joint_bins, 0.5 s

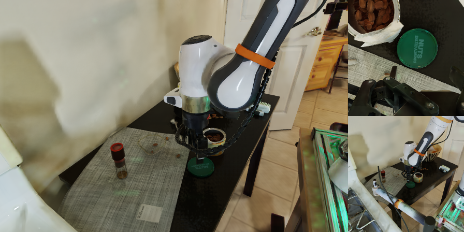R joints 14 11 -1 -145 2 156 -25, 446 108 69, -1 1 -100, -58 82 2, 88. Camera 281 588 537, 37 -75 -54, -91 -41 -4

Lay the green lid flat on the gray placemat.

129 144 128 131 127 141 127 255
